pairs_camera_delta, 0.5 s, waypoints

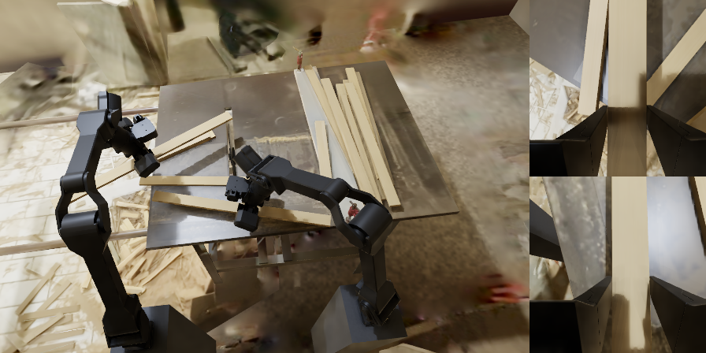R -63 92 953, -41 46 79, 18 -81 56, 29. L -350 -66 972, 21 23 95, 60 74 -31, 29. Camera 900, -2 -54 -84

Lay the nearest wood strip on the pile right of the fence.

R: position x=-4 y=-16 z=-7 rotation rx=+0.4 ry=-5.7 rz=-8.4 grip=-7 | L: position x=+0 y=-1 z=-1 rotation rx=+0.1 ry=+0.0 rz=+0.1 grip=-10
